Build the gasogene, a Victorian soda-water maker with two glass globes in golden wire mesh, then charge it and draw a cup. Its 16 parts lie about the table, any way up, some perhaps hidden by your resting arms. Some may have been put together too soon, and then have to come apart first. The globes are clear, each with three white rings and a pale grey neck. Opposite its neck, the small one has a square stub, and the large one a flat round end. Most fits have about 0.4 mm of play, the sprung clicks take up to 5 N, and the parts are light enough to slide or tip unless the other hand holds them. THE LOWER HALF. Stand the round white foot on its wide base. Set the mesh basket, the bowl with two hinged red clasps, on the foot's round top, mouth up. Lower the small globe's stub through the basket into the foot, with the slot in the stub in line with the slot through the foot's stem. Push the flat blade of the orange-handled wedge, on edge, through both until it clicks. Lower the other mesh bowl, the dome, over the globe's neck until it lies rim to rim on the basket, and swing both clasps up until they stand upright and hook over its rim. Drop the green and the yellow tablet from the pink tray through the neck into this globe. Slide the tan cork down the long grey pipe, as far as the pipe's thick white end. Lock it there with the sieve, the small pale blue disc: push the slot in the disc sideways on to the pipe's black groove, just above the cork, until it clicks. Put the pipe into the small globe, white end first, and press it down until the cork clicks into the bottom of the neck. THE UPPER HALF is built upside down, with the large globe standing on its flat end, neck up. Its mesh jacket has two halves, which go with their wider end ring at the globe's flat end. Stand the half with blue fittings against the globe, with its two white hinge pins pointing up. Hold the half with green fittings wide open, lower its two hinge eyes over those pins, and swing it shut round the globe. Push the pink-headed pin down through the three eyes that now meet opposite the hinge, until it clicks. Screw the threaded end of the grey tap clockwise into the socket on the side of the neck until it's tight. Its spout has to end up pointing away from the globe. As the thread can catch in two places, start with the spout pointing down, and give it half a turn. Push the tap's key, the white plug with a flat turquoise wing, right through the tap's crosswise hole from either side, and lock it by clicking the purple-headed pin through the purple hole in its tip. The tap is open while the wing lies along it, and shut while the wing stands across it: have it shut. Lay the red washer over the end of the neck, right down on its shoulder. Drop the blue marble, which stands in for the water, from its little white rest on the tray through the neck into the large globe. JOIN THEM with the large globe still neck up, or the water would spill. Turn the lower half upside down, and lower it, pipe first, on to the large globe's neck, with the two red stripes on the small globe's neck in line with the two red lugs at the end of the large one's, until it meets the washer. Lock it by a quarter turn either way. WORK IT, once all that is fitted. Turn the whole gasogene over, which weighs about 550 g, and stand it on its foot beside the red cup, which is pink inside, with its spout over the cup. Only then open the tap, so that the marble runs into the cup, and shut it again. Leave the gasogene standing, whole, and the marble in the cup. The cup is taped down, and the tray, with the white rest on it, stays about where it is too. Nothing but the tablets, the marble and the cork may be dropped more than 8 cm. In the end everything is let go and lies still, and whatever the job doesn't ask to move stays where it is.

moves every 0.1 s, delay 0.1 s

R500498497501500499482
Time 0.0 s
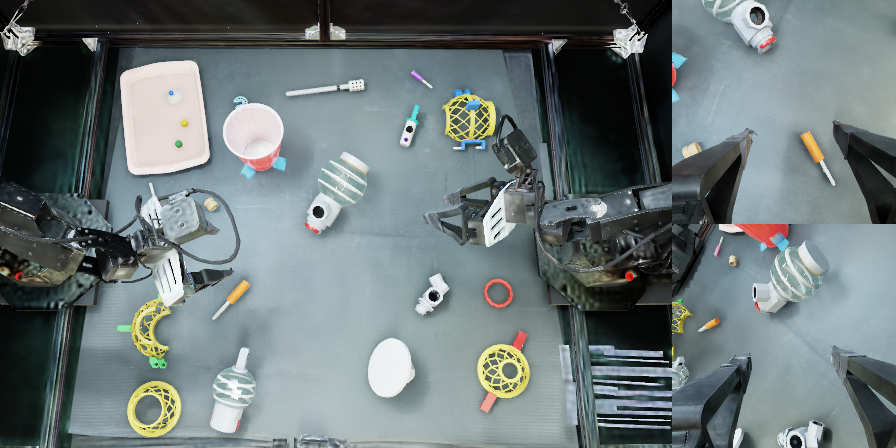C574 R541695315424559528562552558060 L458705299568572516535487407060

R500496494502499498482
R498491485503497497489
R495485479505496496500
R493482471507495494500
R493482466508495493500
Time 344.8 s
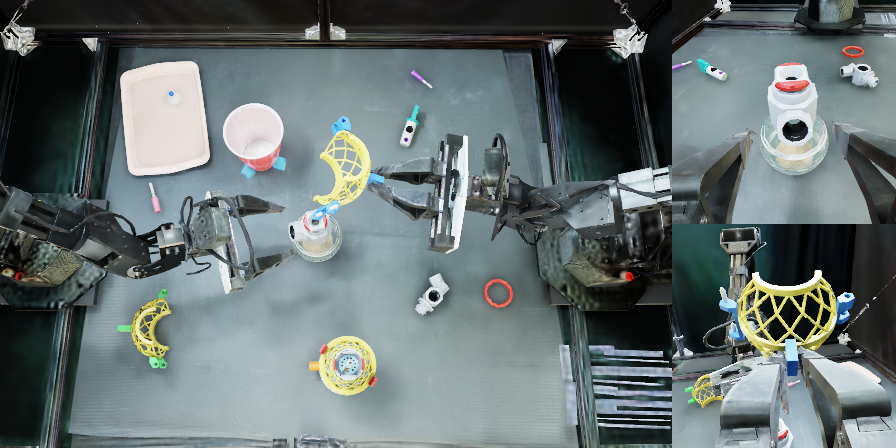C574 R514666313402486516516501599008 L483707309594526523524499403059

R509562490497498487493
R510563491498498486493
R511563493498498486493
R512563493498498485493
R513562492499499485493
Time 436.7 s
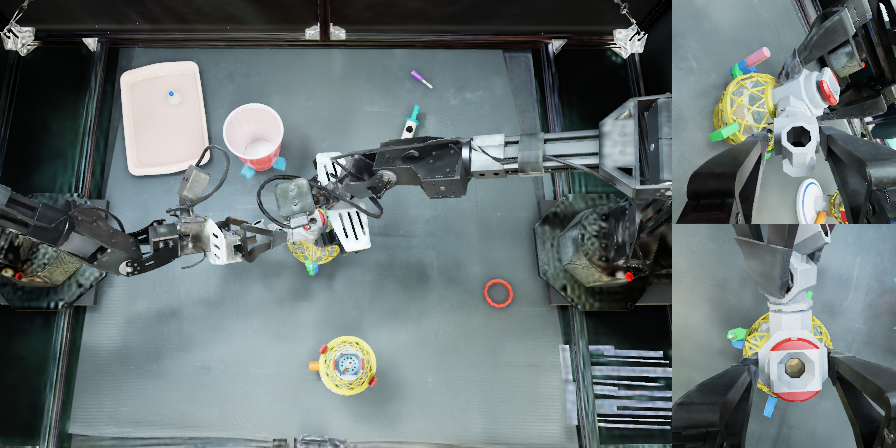C574 R493708311453588490474497596046 L481707305590535526544425450031

L500498500536515509490
L500498500532513508490
L499498499526511506490
L499498499522509505490
L500498499520509505490
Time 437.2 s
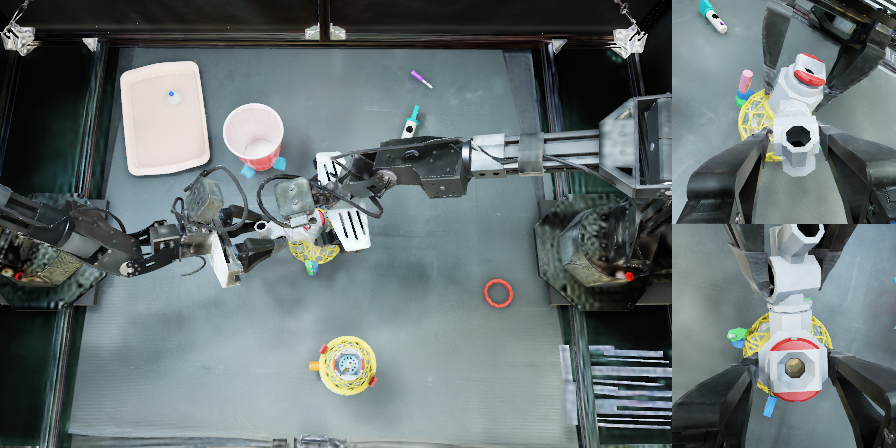C574 R493708311453588490474497596046 L480708307590535525538461416031

L499498499520508505490
L500498499519508504490
L499498499518508504490
L500499498514506503490
L500498499510505502490
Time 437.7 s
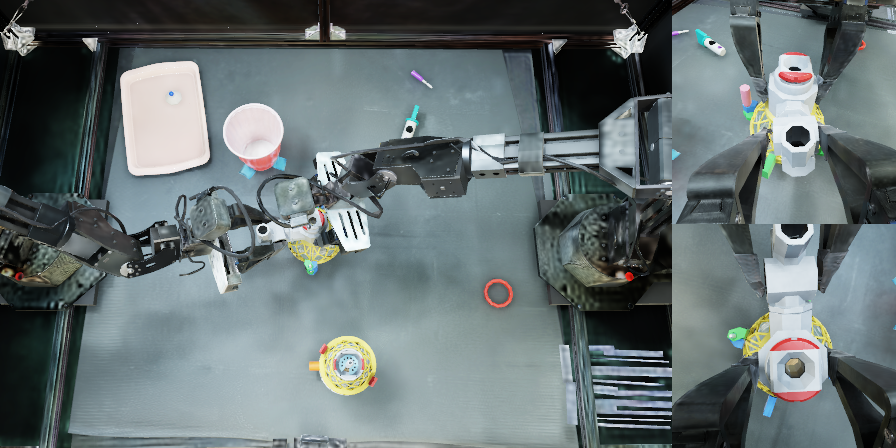C574 R493708311452587490474497597046 L480707308590536524529489405031

L500499499506503501490
L499499499503501500490
hold
hold
hold
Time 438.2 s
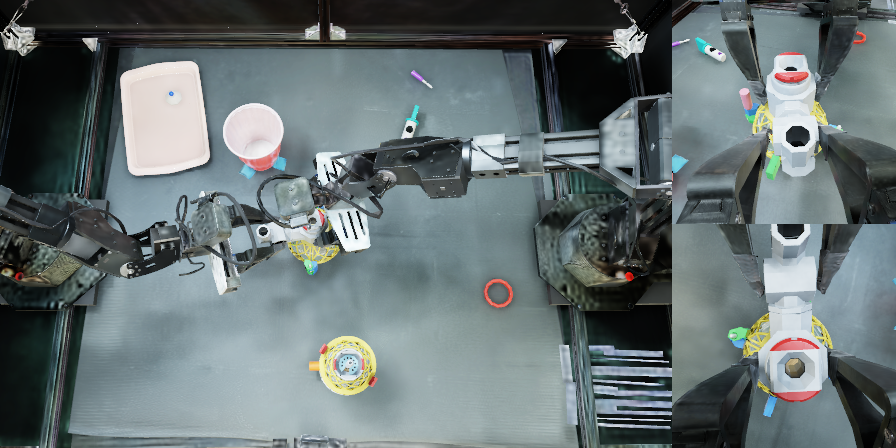C574 R493708311452587490474497596046 L480707308590536524527496404031

hold
hold
hold
L500499500500500500514
L500500500500500500514
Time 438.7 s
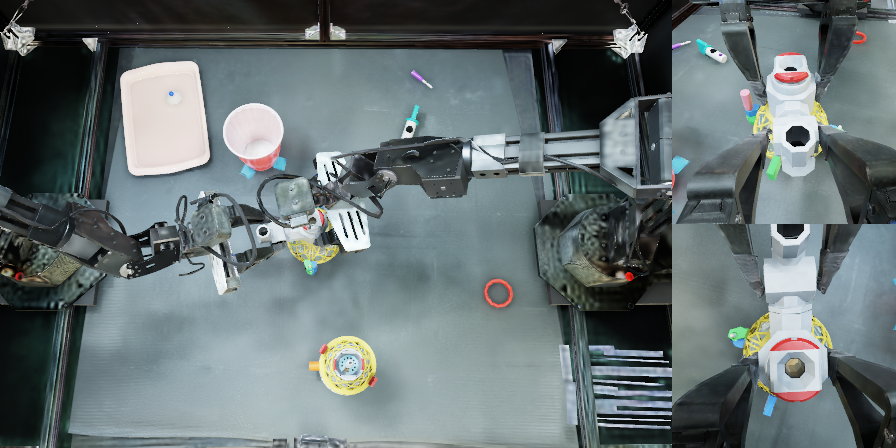C574 R493708311452587490474497596046 L480707308590535524527497404032

L500500500500500500512
hold
L496500499
L493499498
L486496495
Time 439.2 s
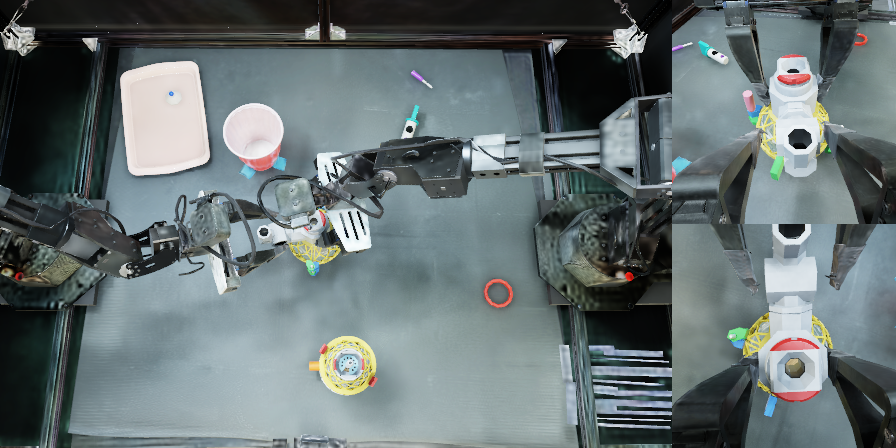C574 R494708311453588490474497596046 L480707308591535525527497404044

L482495494
L481495494
L485496496
L487498497
L489499497
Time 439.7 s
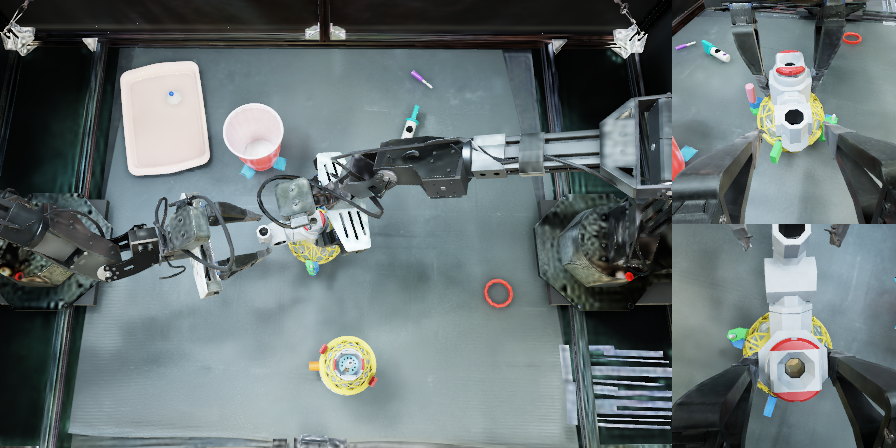C574 R493708311453588490474497596046 L474704306591535524527496404044

L490499498
L490500498
L490500498
L491499497
L494501498
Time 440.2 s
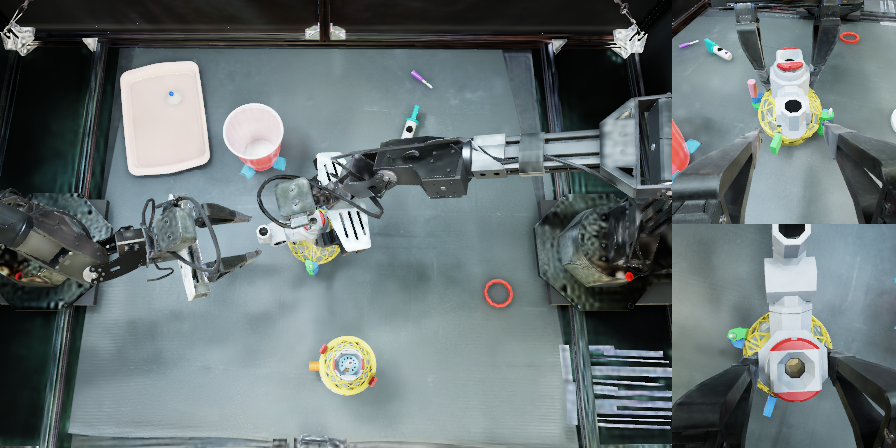C574 R493708311453588490474497596046 L470702305591535524527496404044

L496503499
L498503499
L498502499
L498502499
L499503500
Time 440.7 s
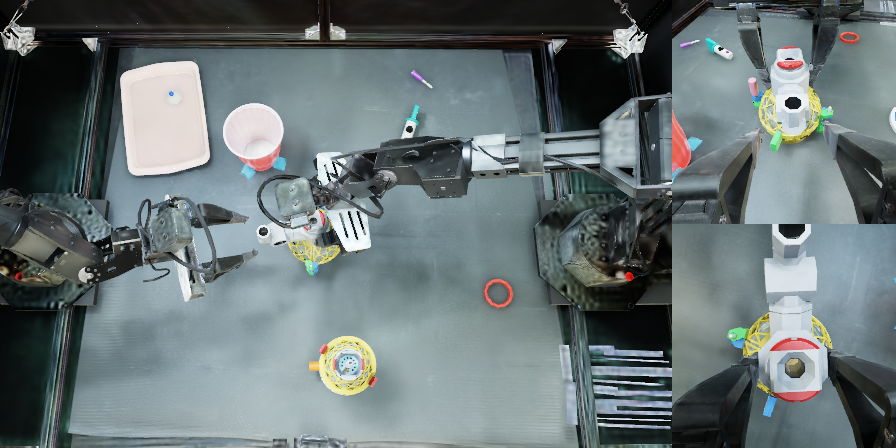C574 R493708311453588490474497596046 L469702305591535524527496404044

L499503500
L499502499
L499502500
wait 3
R500499500500499500490
R500498500
R500497500500492500490
